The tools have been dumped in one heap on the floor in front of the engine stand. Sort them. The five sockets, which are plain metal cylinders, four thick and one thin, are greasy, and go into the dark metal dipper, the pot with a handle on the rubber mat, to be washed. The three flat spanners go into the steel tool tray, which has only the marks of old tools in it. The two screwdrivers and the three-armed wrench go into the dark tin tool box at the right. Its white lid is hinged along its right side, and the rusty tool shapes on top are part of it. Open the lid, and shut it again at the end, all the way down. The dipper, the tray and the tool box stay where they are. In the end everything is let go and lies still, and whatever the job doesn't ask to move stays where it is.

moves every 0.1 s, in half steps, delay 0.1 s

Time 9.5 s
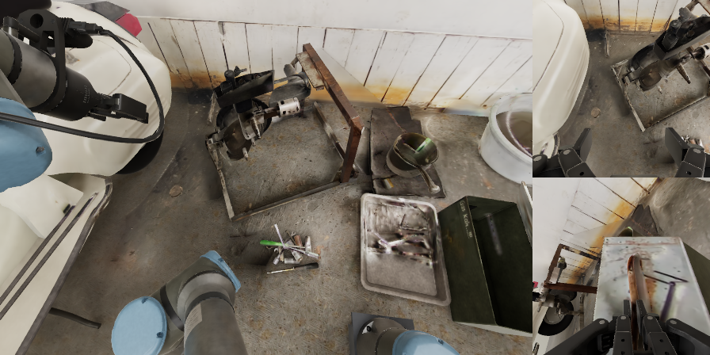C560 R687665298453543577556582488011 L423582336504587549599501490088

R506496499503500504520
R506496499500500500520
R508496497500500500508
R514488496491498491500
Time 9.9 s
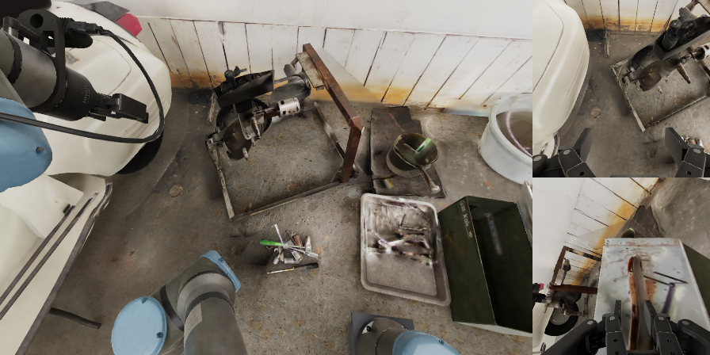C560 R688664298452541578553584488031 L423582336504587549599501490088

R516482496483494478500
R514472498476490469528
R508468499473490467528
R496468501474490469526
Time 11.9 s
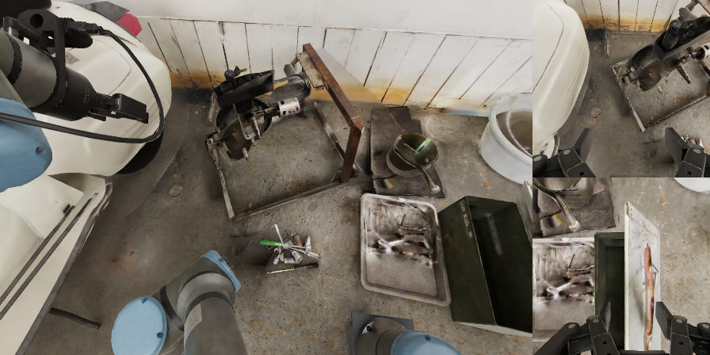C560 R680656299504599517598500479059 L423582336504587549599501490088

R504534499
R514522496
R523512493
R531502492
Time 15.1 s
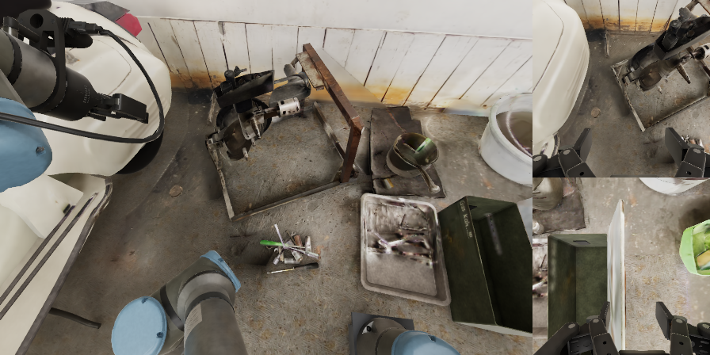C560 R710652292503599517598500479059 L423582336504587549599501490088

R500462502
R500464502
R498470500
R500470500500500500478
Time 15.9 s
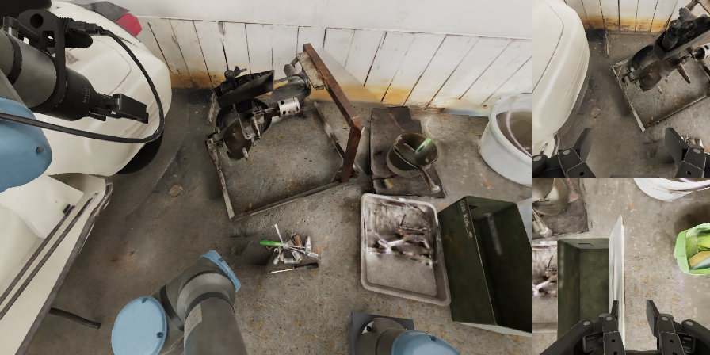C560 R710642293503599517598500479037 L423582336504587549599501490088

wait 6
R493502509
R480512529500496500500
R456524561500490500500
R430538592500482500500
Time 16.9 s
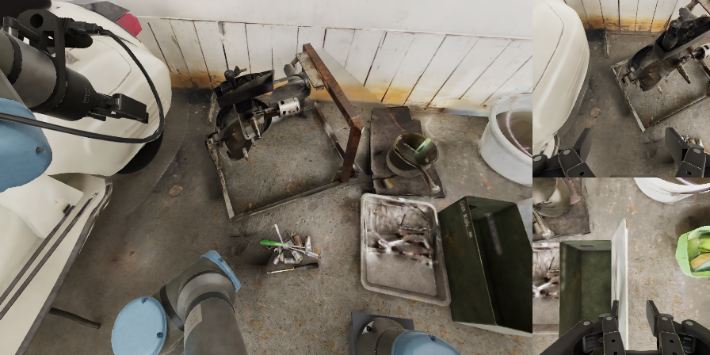C560 R708642295503598517598500480037 L423582336504587549599501490088

R401548616502476500500
R371558635502472500500
R340566643502466502500
R312572645502462502500
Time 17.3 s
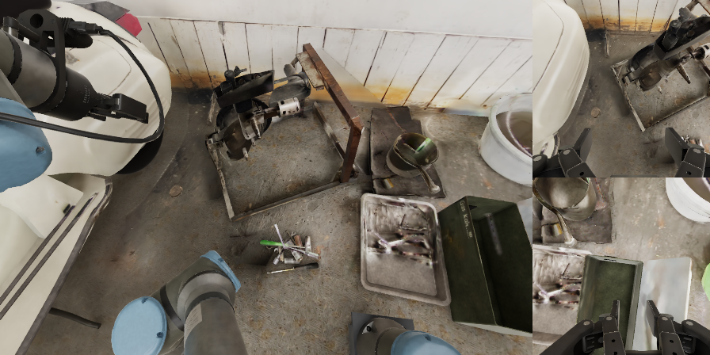C560 R690651316500598519600500495037 L423582336504587549599501490088

R284578636502460502500
R260582619504458501500
R239582598503454504500
R227582567503452504500
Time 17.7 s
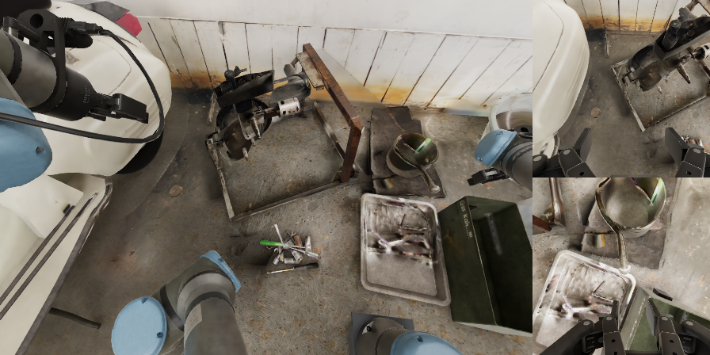C560 R650666339494598520598502520037 L423582336504587549599501490088

R221580538503450504500
R222576502503450504500
R230570470503450504500
R246566440501450504500
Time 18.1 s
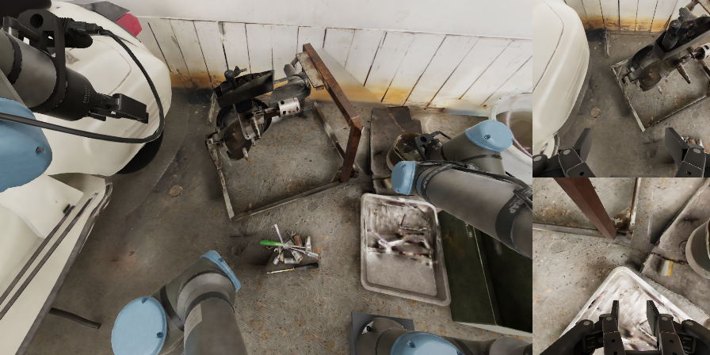C560 R601680345486597518587503549037 L423582336504587549599501490088

R268560414501452504500
R294552395501452504500
R322544381501456504500
R352538375501456504500
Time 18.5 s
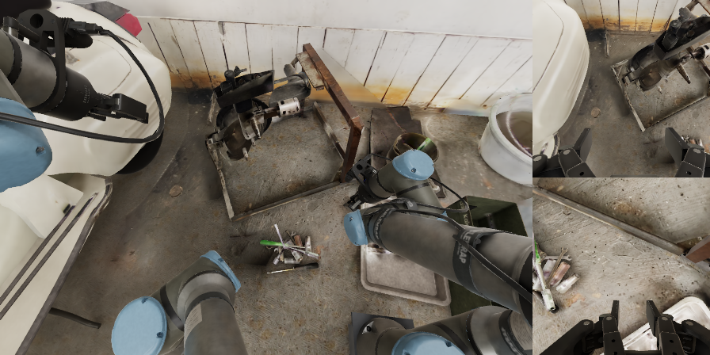C560 R560690329479597513568505573037 L423582336504587549599501490088

R380532375499460504500
R407524381498464502500
R429518393498468502500
R449514406500472502500
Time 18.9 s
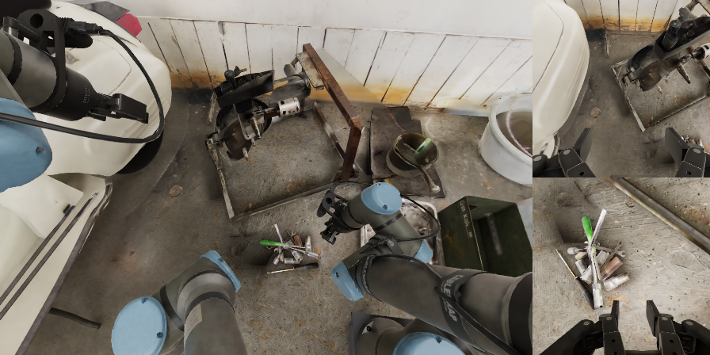C560 R539696307474596507548507587037 L423582336504587549599501490088

R463512422500478502500
R476508443500484502500
R487504465500490500500
R494500487
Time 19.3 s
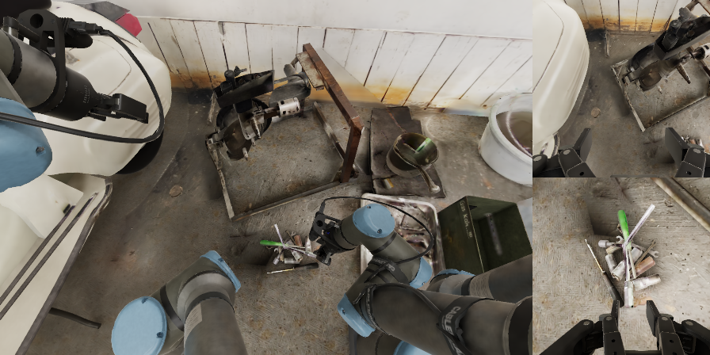C560 R533698294473596503536507593037 L423582336504587549599501490088

R497500496
hold
hold
hold
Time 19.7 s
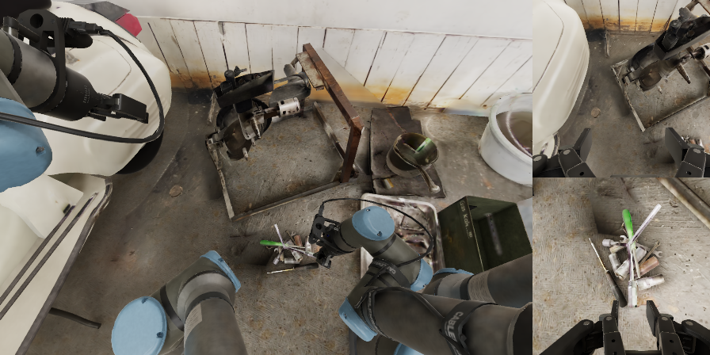C560 R532698293473596503535507593037 L423582336504587549599501490088

R495502505498502500500
R484508512491510495500
R467516523485522490500
R450522533477534483500
R437526541475542477500
R429528544474548473500
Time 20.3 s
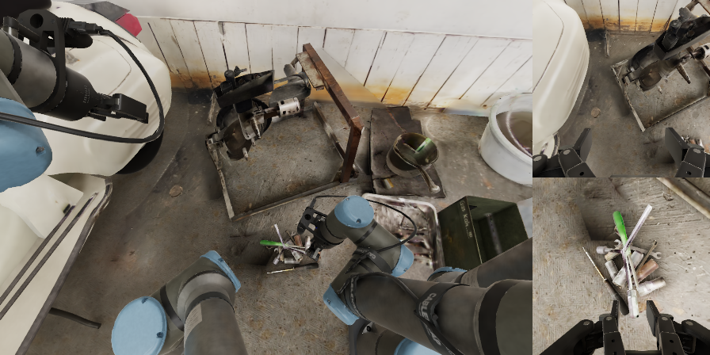C560 R526701297480598497549513586037 L423582336504587549599501490088

R425526541476550469500
R424524537477552465500
R426518532479550465500
R435514527483546466500
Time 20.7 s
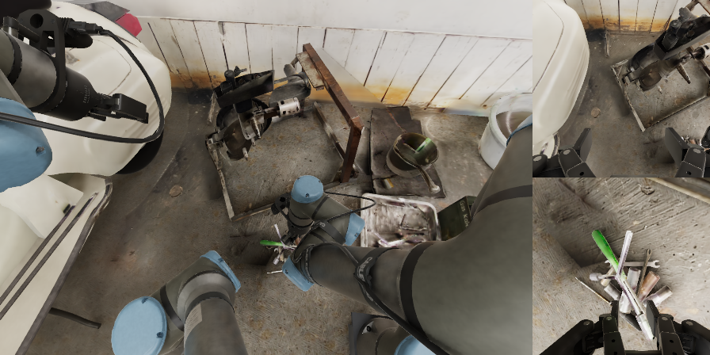C560 R513705304496599485576512564037 L423582336504587549599501490088

R444510520488538469500
R457506514491530475500
R473504508496518484500
R488502504497508492500
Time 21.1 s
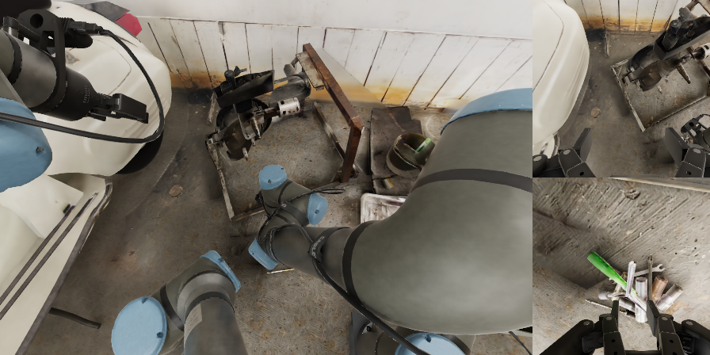C560 R503707308510597477590502545037 L423582336504587549599501490088

hold
hold
hold
hold
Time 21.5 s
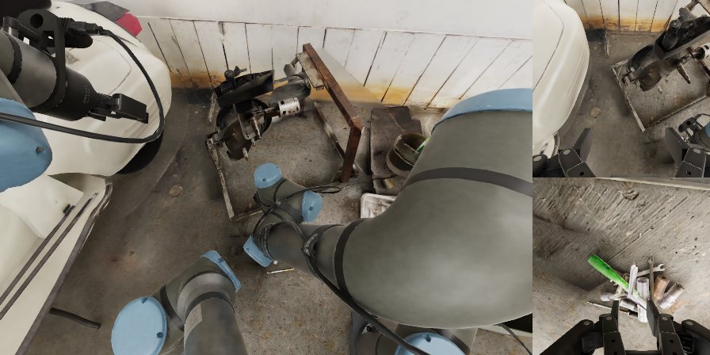C560 R502707308511596476590500543037 L423582336504587549599501490088

R504510497
R505520495500502500500
R505520493
R503520494
R503520494
R503522494
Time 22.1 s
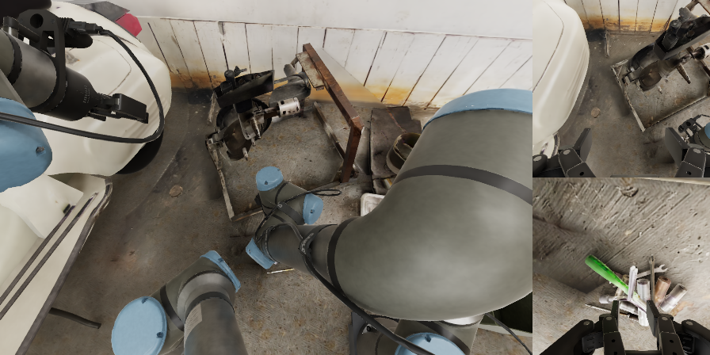C560 R503710307511597476591500542037 L423582336504587549599501490088

R503518494
R501518494
R501518494
R501516494
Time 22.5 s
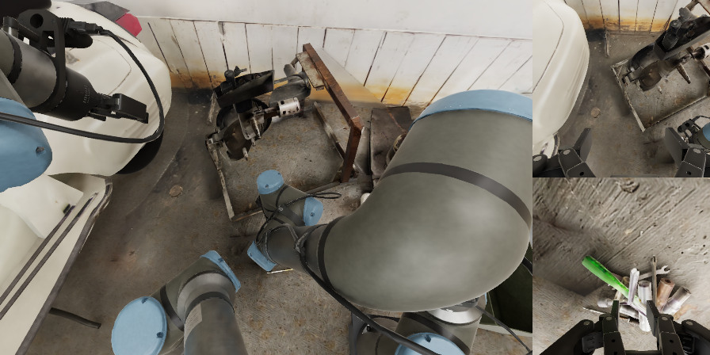C560 R503714307511597476591500542037 L423582336504587549599501490088

R503514495
R503512495
R501512496
R501510496
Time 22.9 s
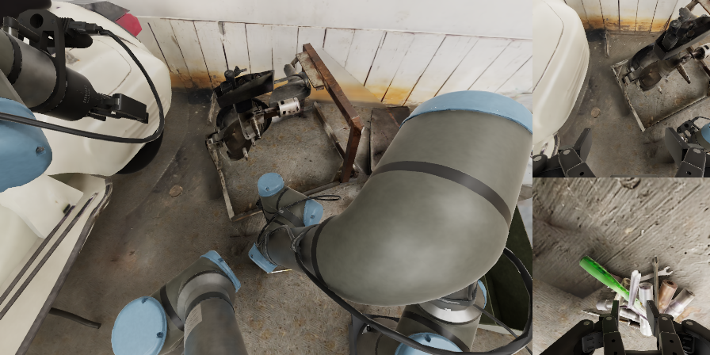C560 R504716306511597476591500542037 L423582336504587549599501490088

R501510496
R501510496
R501508496
R501506496
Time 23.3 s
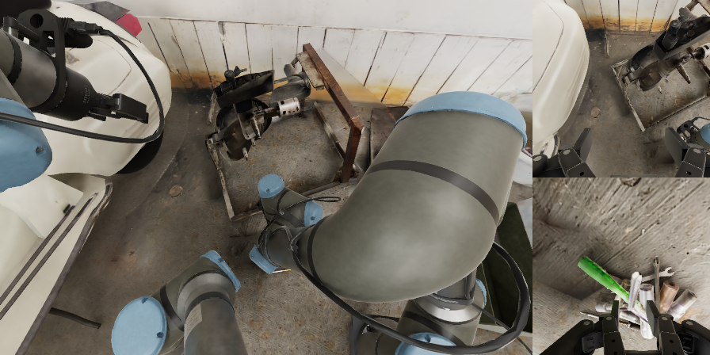C560 R504718306511597476591500542037 L423582336504587549599501490088

R502506498
R500506498
R500506498
R500506498
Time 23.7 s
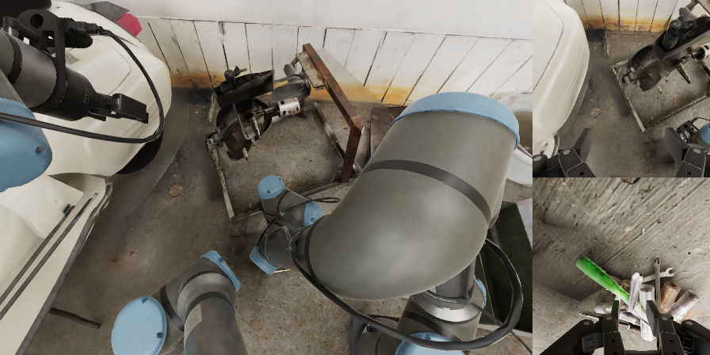C560 R504719305511596476591500542037 L423582336504587549599501490088

R500506498
R501506496
R501506496
R501506496
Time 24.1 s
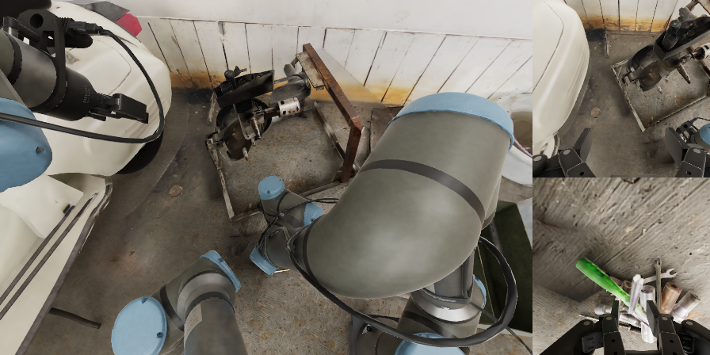C560 R504719305511597476591500542037 L423582336504587549599501490088

R502506498
R501506496
R502506498
R500504498
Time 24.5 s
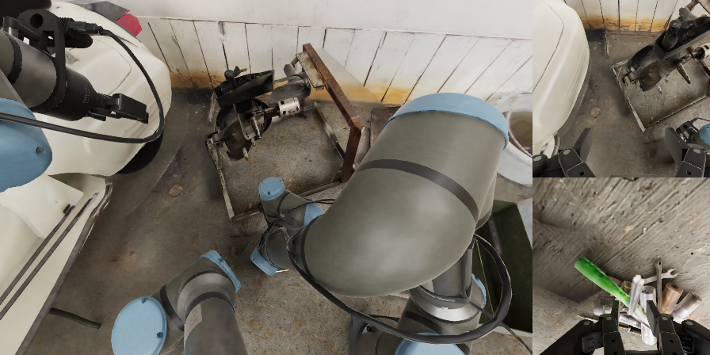C560 R504720305511597476591500542037 L423582336504587549599501490088

hold
hold
hold
R500500500500500500464
R500500500500500500464
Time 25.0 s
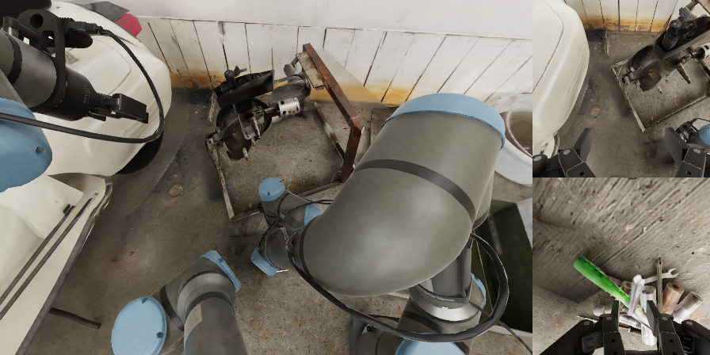C560 R504721305511596476591500542036 L423582336504587549599501490088

R500498500500500500466
R500498500500500500483
R500498500500500500491
R500498500500500500491
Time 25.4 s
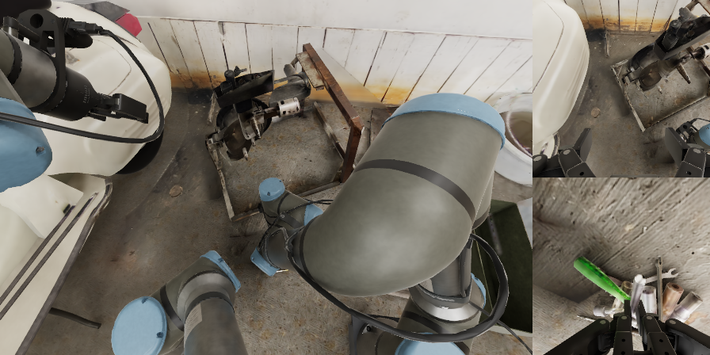C560 R504721305511596476591500542010 L423582336504587549599501490088

R498492500500500500491
R498484502
R498476502
R499472504
R499470504
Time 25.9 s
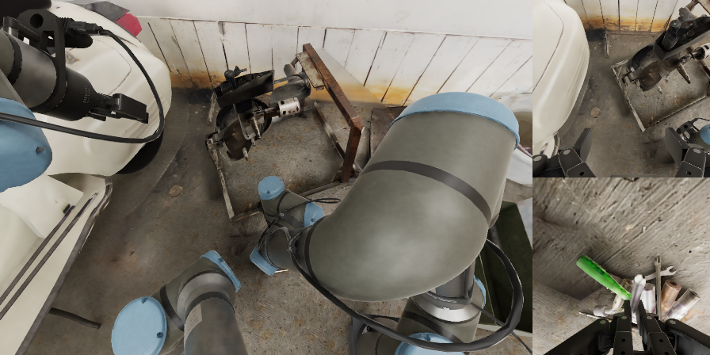C560 R504718305511596476591500542010 L423582336504587549599501490088

R499470504
R500470502
R500470502
R500470502
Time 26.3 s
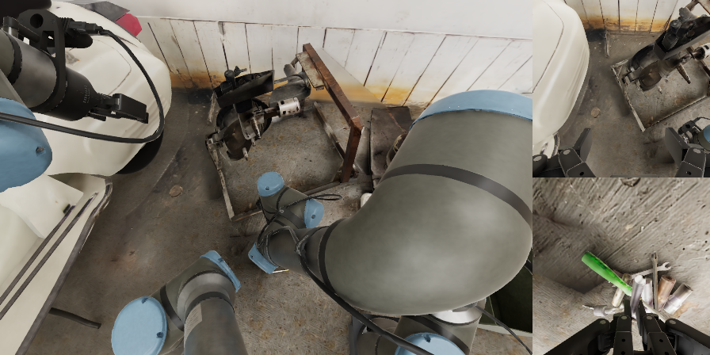C560 R504713305511596476591500542010 L423582336504587549599501490088

R500470502
R500472500
R500470502
R500470502
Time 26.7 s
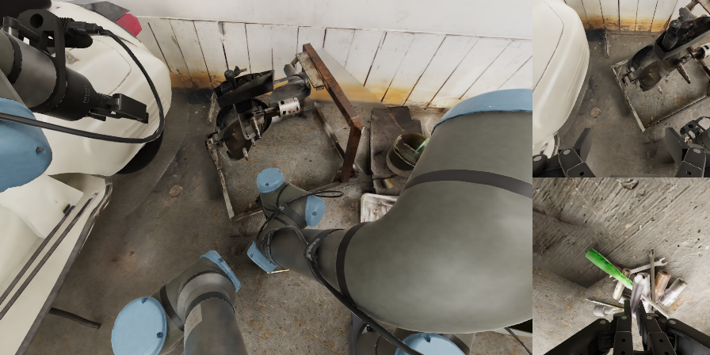C560 R504708305511596476591500542010 L423582336504587549599501490088

R500470502
R502482500
R500492500
hold
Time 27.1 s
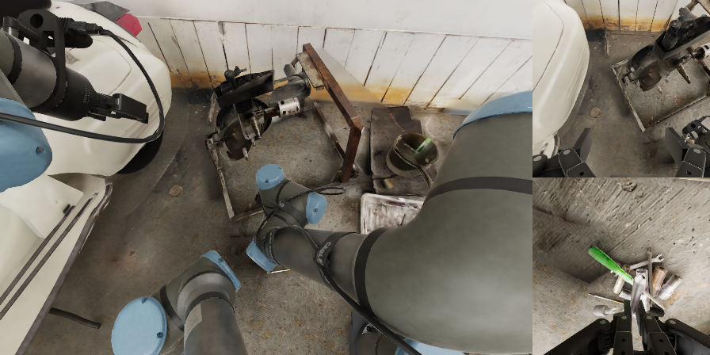C560 R504703305511596476591500542010 L423582336504587549599501490088

hold
R513494508502504500491
R548476530506516501491
R605450556510532501491
R661428573516548502491
R706416573520558499491
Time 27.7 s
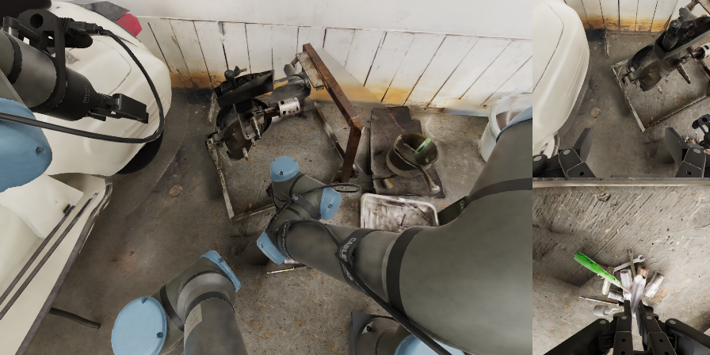C560 R515698312508597479595499530010 L423582336504587549599501490088

R738410554522568499491
R754412526522572497491
R753418492522572495491
R735430464521566493491
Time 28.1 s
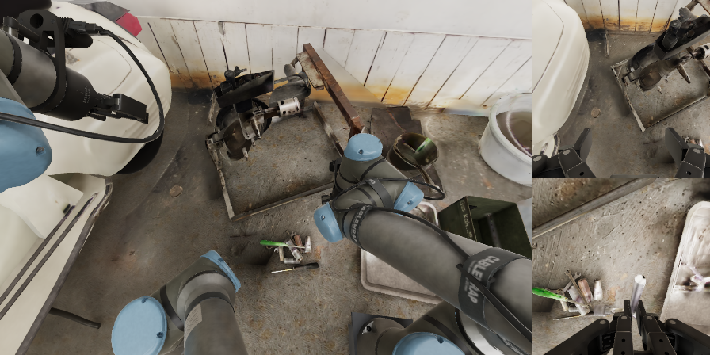C560 R557682320502600491599497489010 L423582336504587549599501490088

R699444449517558492491
R652460445513546494491
R593478459507530495491
R543490478504514497491
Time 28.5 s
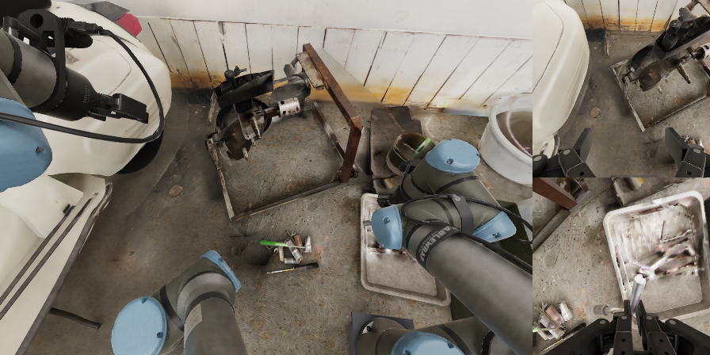C560 R590672312505600500590496456010 L423582336504587549599501490088

R511500494
hold
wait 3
R511500505502504500491
R539494521504514497491
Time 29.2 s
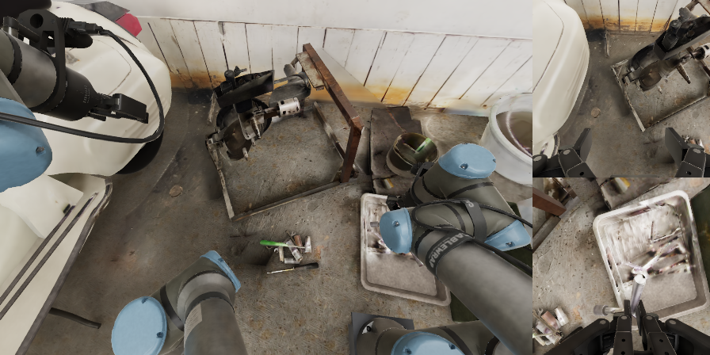C560 R593671311506600501588495452010 L423582336504587549599501490088

R585486545507530495491
R636480564513544492491
R683478566517556490491
R719480553516562488491
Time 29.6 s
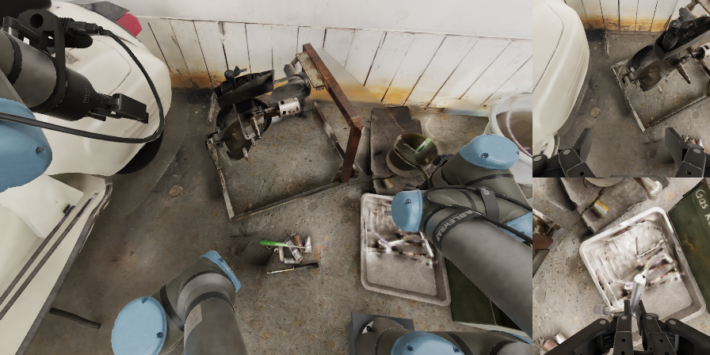C560 R610669318510599505577496436010 L423582336504587549599501490088

R746484531516566486491
R759490503514566484491
R753494476514564484491
R724496457510556485491
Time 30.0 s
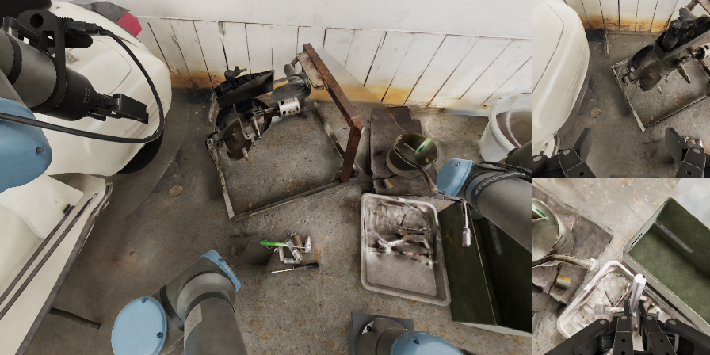C560 R654667323521597508545498410010 L423582336504587549599501490088

R677500452508544487491
R614500464505526491491
R552500483504512497491
R514498496
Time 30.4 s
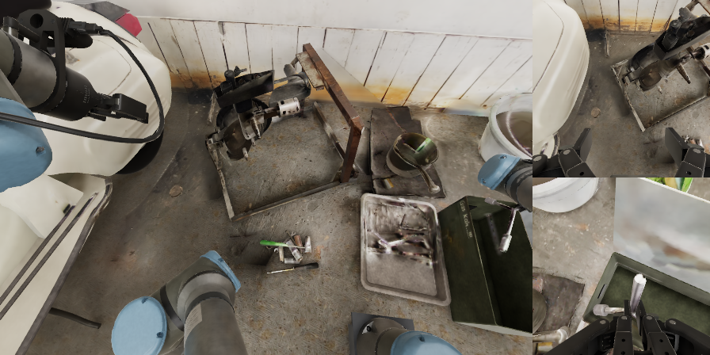C560 R683667316530595506521500402010 L423582336504587549599501490088

hold
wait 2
R502510500
R504522497
R504534497
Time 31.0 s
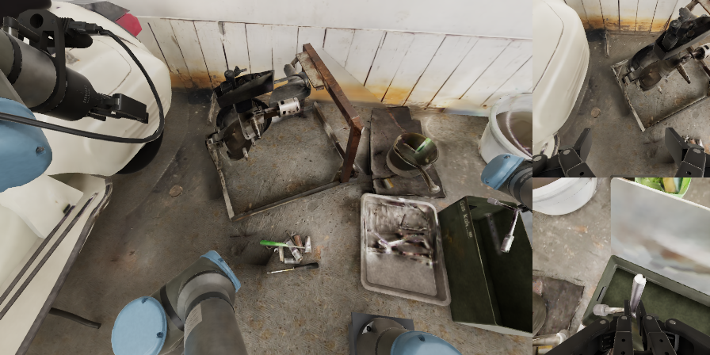C560 R684667315530595507520500402010 L423582336504587549599501490088

R501536496
R500536498
R500534498
R500536498
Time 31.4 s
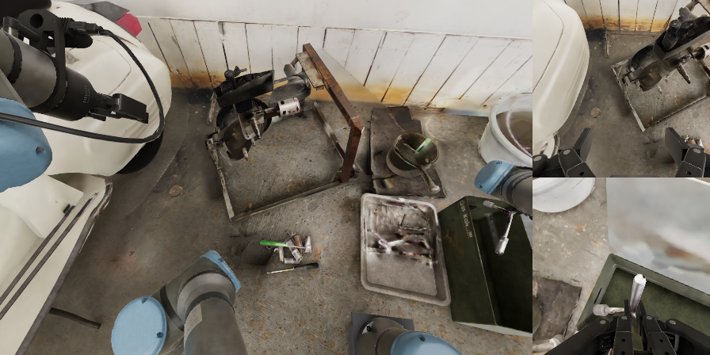C560 R685673315530595507520501402010 L423582336504587549599501490088

R498536498
R498536498
R498534498
R500534500
